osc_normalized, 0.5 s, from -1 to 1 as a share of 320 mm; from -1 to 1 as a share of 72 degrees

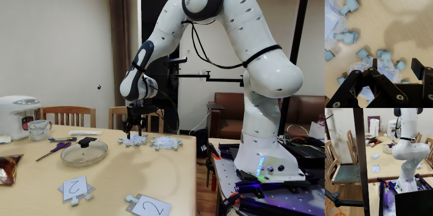R 535 -183 65, 2 0 -100, 66 75 2, 65. Camera 257 609 417, 16 -96 -23, -99 -16 1

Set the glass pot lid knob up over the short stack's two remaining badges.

[0.313, 0.204, 0.104, 0.003, 0.000, 0.110, -1.00]
